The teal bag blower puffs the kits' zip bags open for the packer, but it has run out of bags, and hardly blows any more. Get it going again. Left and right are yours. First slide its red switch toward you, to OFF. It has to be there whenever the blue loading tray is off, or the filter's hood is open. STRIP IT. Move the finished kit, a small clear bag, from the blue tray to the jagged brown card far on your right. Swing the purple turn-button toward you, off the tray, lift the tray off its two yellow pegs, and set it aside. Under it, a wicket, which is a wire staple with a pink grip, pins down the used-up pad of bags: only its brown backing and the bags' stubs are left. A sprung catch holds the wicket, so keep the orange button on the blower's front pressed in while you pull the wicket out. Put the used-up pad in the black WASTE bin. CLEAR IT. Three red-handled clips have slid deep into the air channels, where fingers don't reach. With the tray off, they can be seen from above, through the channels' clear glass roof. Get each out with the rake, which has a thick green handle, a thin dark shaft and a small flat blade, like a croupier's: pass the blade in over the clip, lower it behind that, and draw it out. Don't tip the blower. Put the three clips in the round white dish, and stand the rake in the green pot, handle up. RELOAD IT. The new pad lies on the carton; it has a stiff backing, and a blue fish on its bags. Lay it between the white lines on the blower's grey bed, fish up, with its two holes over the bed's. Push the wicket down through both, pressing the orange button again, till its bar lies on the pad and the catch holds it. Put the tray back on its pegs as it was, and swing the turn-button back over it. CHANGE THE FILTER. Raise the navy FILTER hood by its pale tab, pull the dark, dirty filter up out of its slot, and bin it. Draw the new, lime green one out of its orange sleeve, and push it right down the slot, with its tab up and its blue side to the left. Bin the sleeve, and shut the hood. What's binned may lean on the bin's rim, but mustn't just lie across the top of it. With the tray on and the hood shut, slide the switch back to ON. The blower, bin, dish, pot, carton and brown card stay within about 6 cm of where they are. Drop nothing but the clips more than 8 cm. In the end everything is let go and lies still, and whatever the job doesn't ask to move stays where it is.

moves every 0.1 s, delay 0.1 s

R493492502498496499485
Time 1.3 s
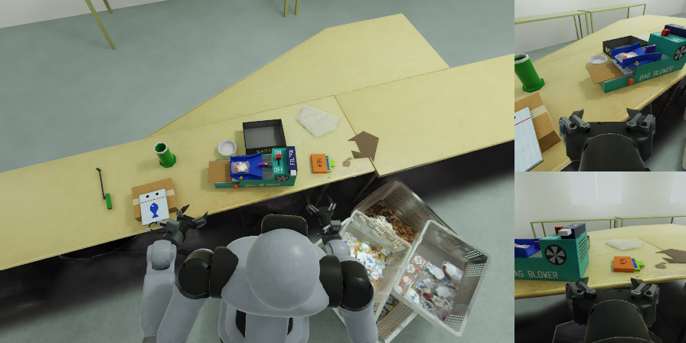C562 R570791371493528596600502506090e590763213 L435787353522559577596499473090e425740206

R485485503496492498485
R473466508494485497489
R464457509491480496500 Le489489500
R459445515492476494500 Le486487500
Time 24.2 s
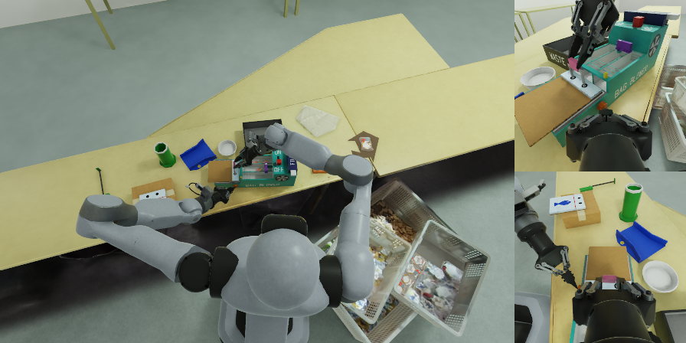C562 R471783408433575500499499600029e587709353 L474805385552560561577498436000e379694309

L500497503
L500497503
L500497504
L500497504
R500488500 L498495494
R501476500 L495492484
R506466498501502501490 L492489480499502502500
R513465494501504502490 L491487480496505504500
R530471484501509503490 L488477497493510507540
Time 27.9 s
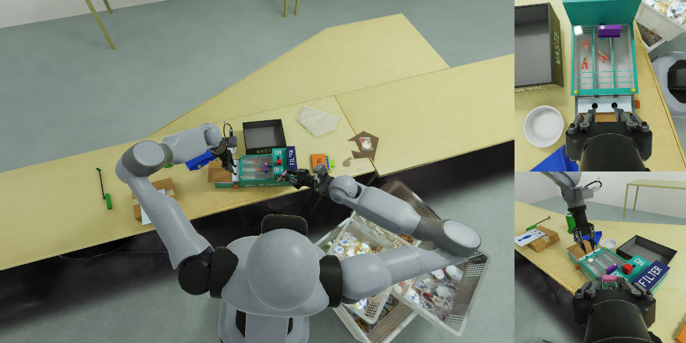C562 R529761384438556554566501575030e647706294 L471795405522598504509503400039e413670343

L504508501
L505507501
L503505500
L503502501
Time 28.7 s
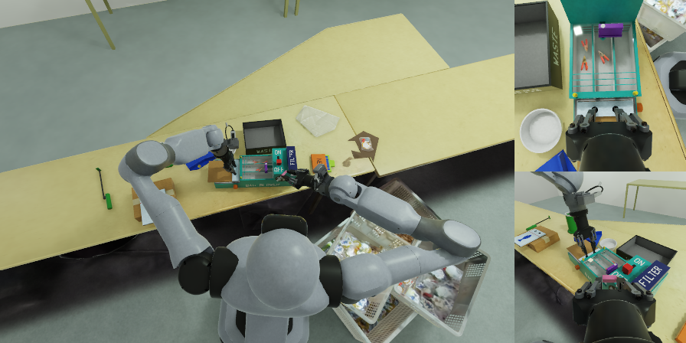C562 R529761384438556554566501575030e647706294 L472797405522597505509503400039e414671344

L502501500500500500462
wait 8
L498491500
L494480500
L495468507
L499464512503499500490
L518473526507498500490
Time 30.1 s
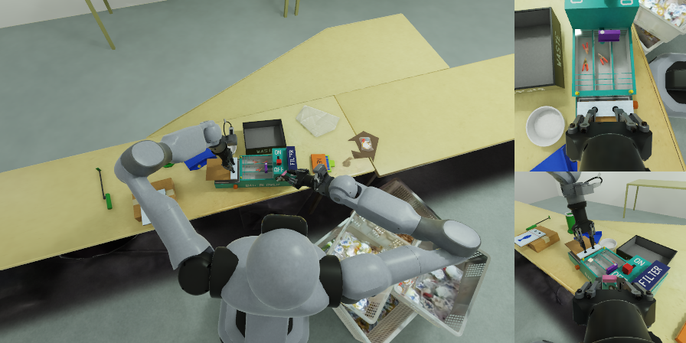C562 R529761384438556554566501575030e647706294 L470789406522598504509502400039e414668343

L535483534508499500490
L548489541509499500490
L550491546510498500490
L552491546510498500490
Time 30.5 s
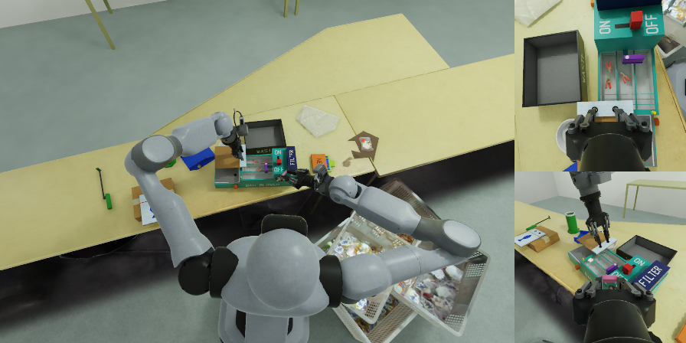C562 R529761384438556554566501575030e647706294 L486783423520596518512516402039e424667348

L552491547510498500490
L552491547510498500490
L552491547510498500490
L549492545510498500490
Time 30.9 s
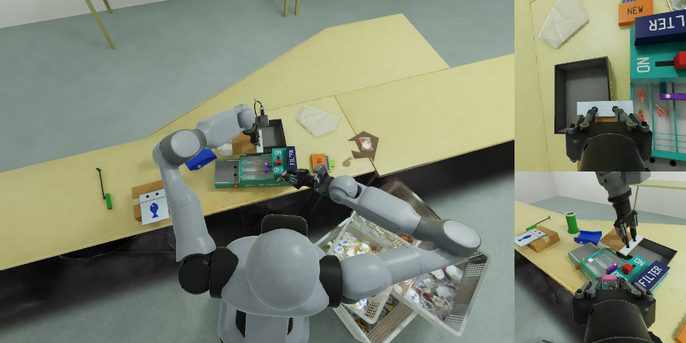C562 R529761384438556554566501575030e647706294 L504780439518593530514528405039e439671355

L546493543510498500490
L533507532507498500490
L522521521504498499490
L509540510
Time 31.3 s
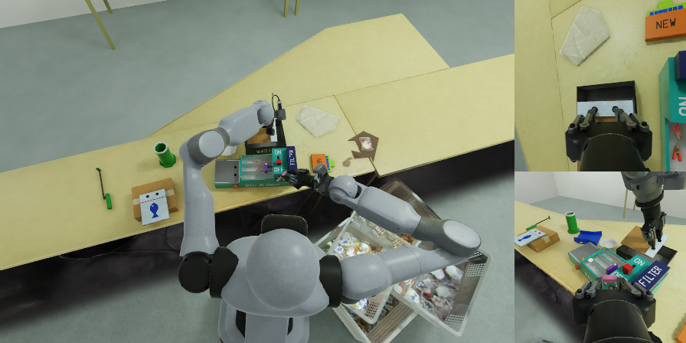C562 R529761384438556554566501575030e647706294 L520783455517589542516539410039e455680360

L504551503
L501545500
L500533500
L501513502
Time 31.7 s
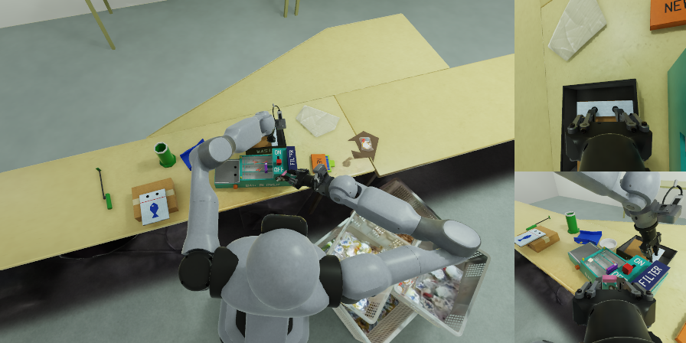C562 R529761384438556554566501575030e647706294 L521800456517589542517539410039e458691362

L500504501e497507501
L501498502501500500514e496504500
hold
hold
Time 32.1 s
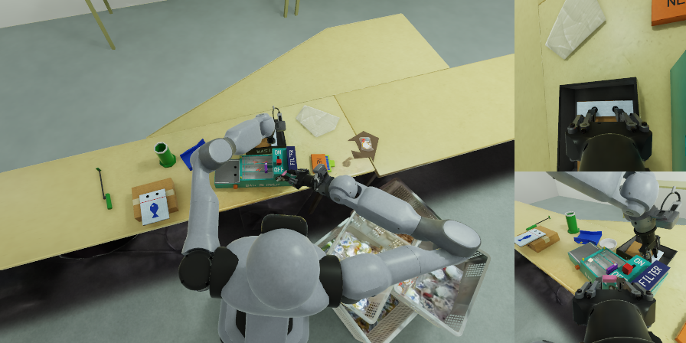C562 R529761384438556554566501575030e647706294 L521801456517589543517540410048e458694362

L500500500500500500493
L500500501500500500490
L500500501500500500493
hold
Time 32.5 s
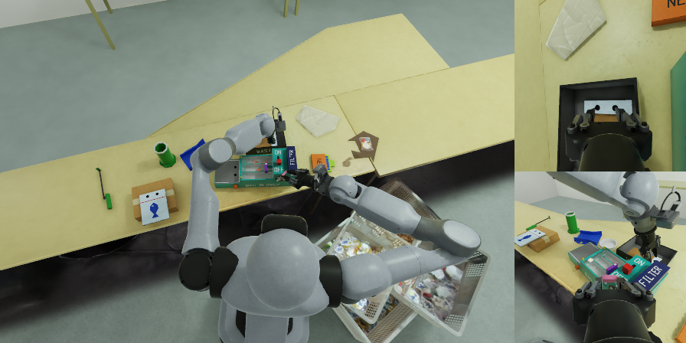C562 R529761384438556554566501575030e647706294 L521801456517589543517540410042e458693362

hold
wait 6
L499488497
L497477494
L492455492
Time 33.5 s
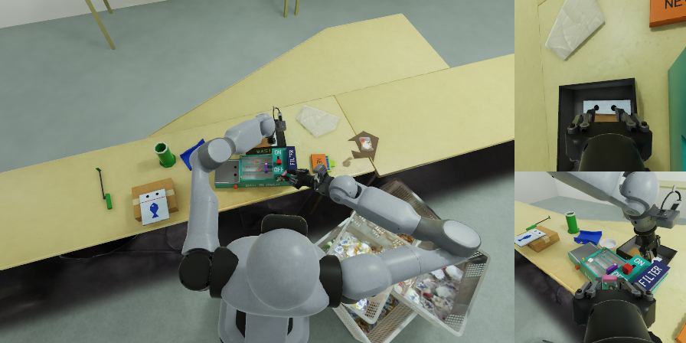C562 R529761384438556554566501575030e647706294 L521799455517589542517539410042e456691362

L489443488501499499500
L477444483501494495500
L465454477500489492500
L450473472499484490500
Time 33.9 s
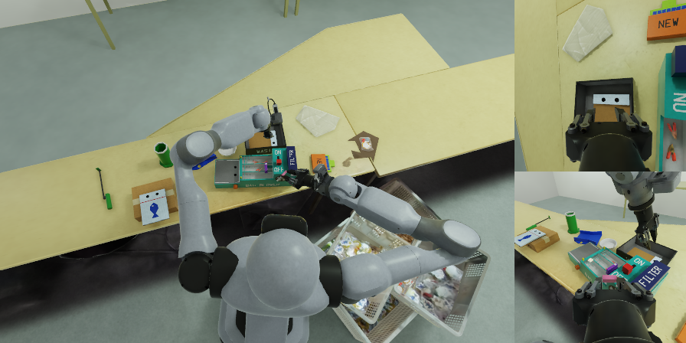C562 R529761384438556554566501575030e647706294 L513779450518588544525540412042e442678357

L446484470499482487500
L441493467499480486500e431492466
L441494468499480486500e437492460
L439495468499481487500
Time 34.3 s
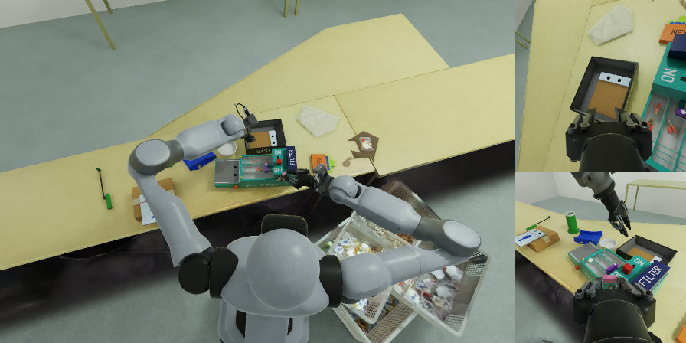C562 R529761384438556554566501575030e647706294 L488772437521583551559531425042e411675342

L438496469499479486500
L440495469499479486500e447507447
L442494470499480486500e454507444
L439494471500480487500
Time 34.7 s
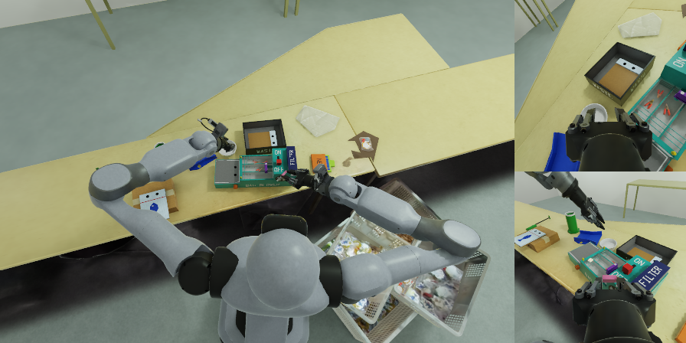C562 R529761384438556554566501575030e647706294 L466770427521580557581518445042e391678323

L439495471500479486500
L441495471499479486500
L441495472499479486500
L441496472500480489500
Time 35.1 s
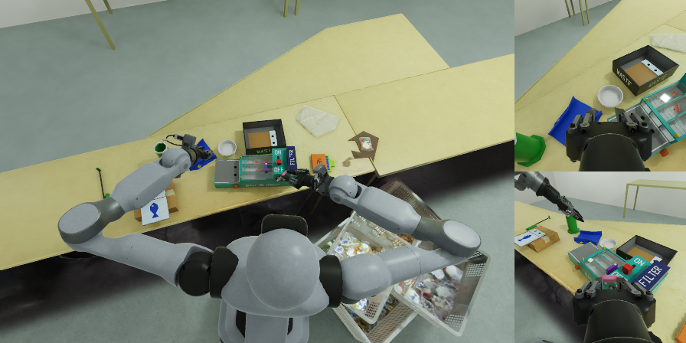C562 R529761384438556554566501575030e647706294 L438767414517575564597498476042e376692293

L441498472500481491500
L443499473500483493500
L441500474499483496500
L440503474499484499500
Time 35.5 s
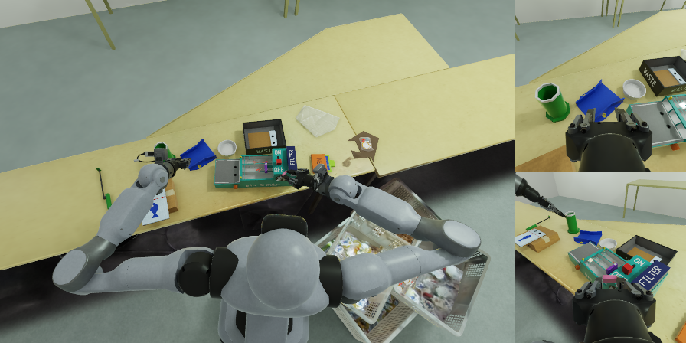C562 R529761384438556554566501575030e647706294 L413768402507575566599489502042e373708269

L440506473498486502500
L438511472496487506486
L438513472496488508486
L438516472495489511491
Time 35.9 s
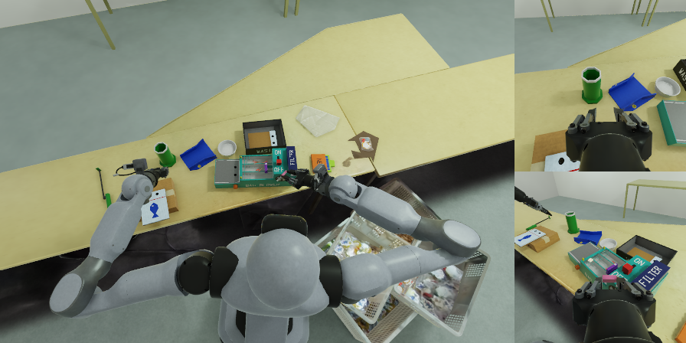C562 R529761384438556554566501575030e647706294 L389771392489577563598496521030e375709256

L438519472494490513500e502486486
L440520472493492515500
L439522471492492516500
L440522471492492516500
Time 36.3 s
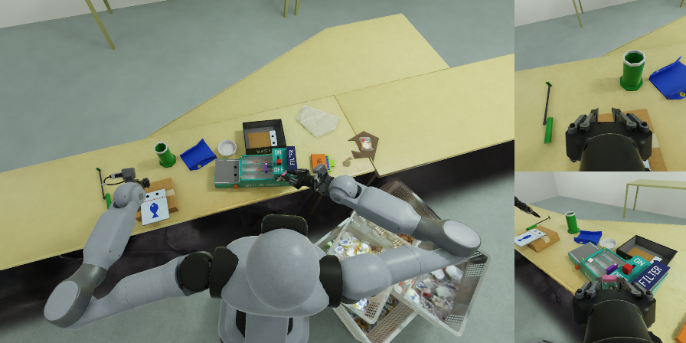C562 R529761384438556554566501575030e647706294 L364778381465577553593519532029e376704251

L441524470492492516500e498481504
L441525471492493516500e497479509
L440523471492493517500
L447529479494494514500
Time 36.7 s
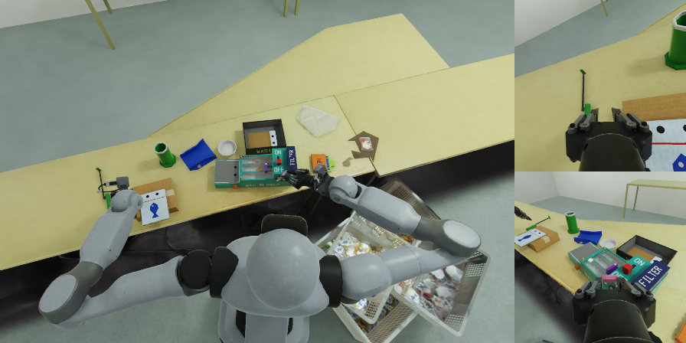C562 R529761384438556554566501575030e647706294 L343786371445572542583541538029e375700254

L457536487494496510500
L471534495496497505500
L480529500
L491518500
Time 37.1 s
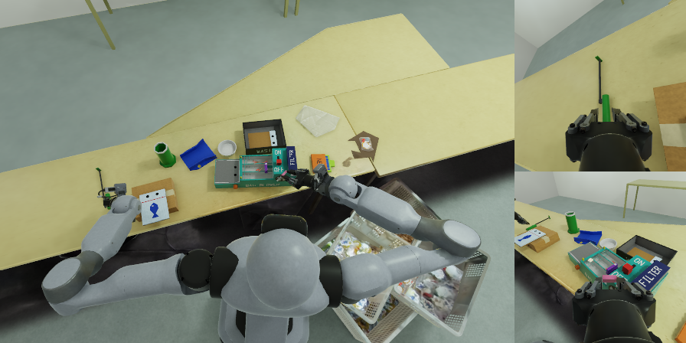C562 R529761384438556554566501575030e647706294 L327799368435567536575552540029e373698262

L496507497
L499502497
L500502498
L500501498
L500501498
L500501498
L500501498
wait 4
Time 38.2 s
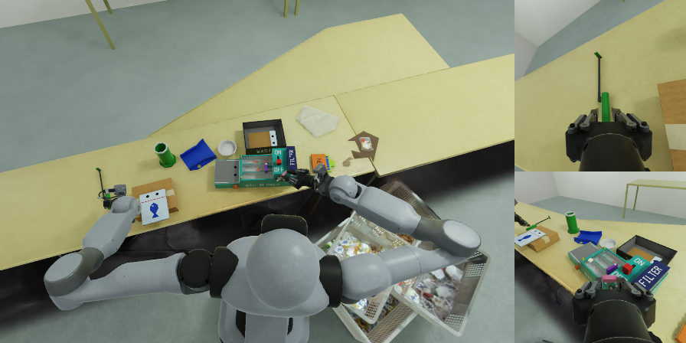C562 R529761384438556554566501575030e647706294 L326801367435567535575553539029e373699266

L495507502
L490514504
L487518506
L485518507
L487514506
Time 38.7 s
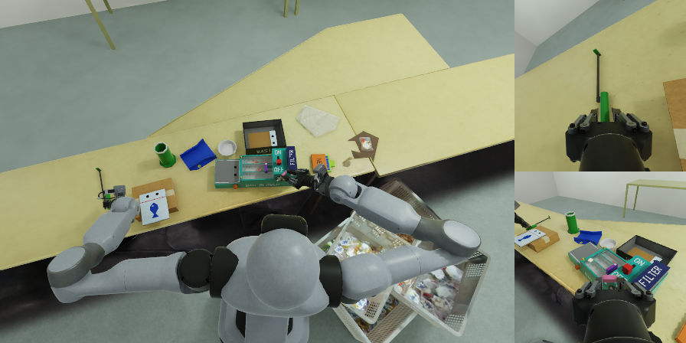C562 R529761384438556554566501575030e647706294 L322807370435567535575552540029e372699271

L488510505
L494505504
L498501502
L500500501500501500471
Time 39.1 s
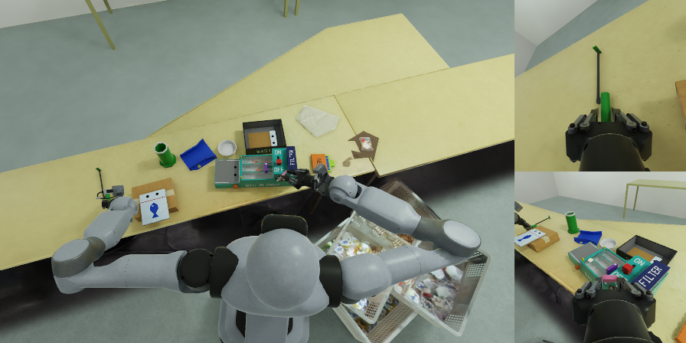C562 R529761384438556554566501575030e647706294 L319810370434567534575553540029e372699275

L500500501500501500471
L499500501500500500480
L499500501500500500480
L500500501500500500480
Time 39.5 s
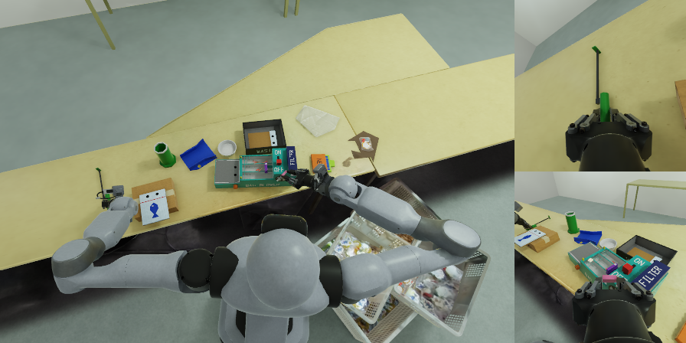C562 R529761384438556554566501575030e647706294 L319810371435567534575553539021e372699274

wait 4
L501493499505499494490
L502487498509497488490
L501486494515493480490
L505489495520491474490
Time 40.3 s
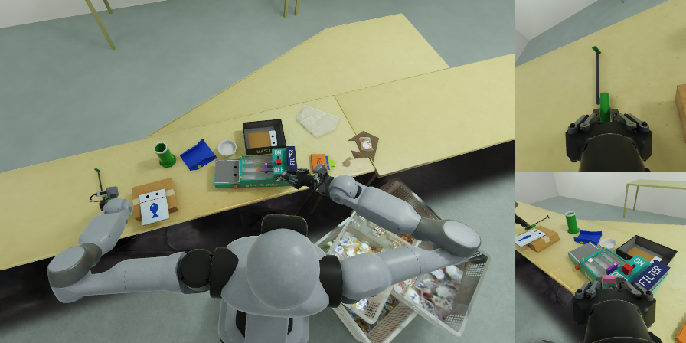C562 R529761384438556554566501575030e647706294 L321808370446574541581533547021e373699265

L501491491522490473490e507510455
L500493490522490473490e508514460
L500497488521490472490
L500498489520491473490
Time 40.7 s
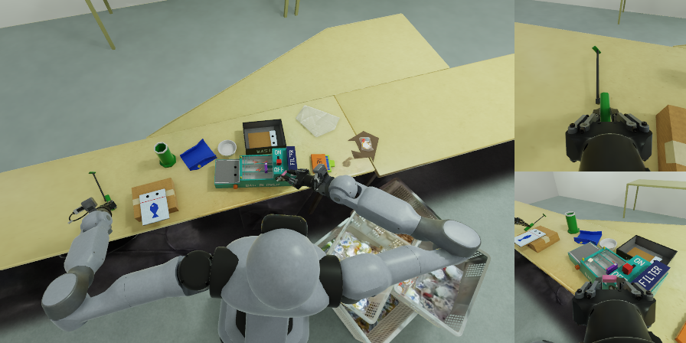C562 R529761384438556554566501575030e647706294 L324805367471575560577481561021e376703251

L499498488520490473490
L499499487520490472490
L499501486520490472490
L499502486520490473490
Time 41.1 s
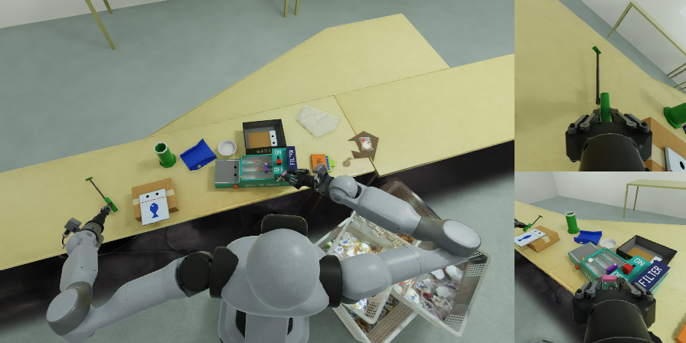C562 R529761384438556554566501575030e647706294 L326802363491560579552435556021e379710244

L499509489515493479490e508531494
L499515492510495485490e506529500
L498508498506496493490
L498504499
